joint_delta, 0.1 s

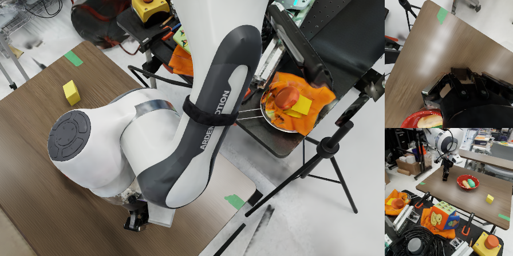R joints 35 53 -21 -97 43 136 42, 597 203 -24, -13 18 -97, 82 57 0, 43. Camera 639 383 686, -29 -33 -90, -73 68 -2

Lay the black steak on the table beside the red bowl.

R500501500501501500498460
